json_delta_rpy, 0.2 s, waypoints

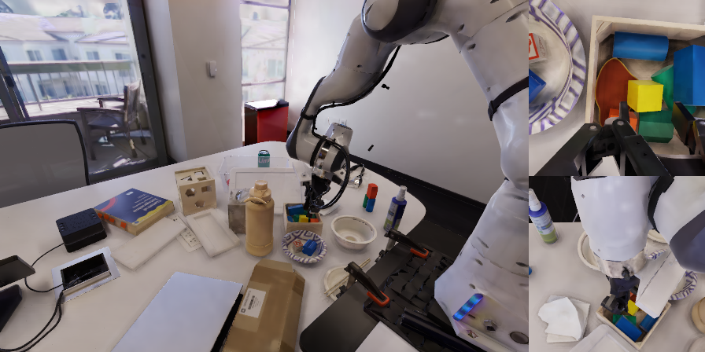R 515 -126 73, 16 16 -98, 81 -58 4, 44. Camera 38 530 647, 65 -59 -48, -66 -75 2

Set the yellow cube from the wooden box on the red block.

{"arm": {"position": {"x": 2.5, "y": 2.1, "z": -8.4}, "rotation": {"roll": 0.1, "pitch": 0.4, "yaw": 0.0}, "grip": 0.50}}
